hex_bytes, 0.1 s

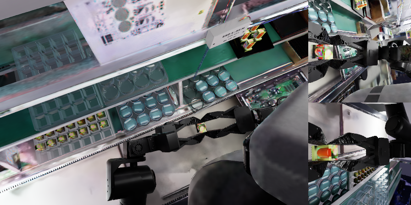R 173 630 106, -87 48 -12, -23 -17 96, 31. L 165 609 101, 90 34 28, 24 17 -96, 31. Camera 852, 0 95 30, 100 0 0

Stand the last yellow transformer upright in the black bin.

8107FB80180980F7FCCF580B7FD7FB80581680187C
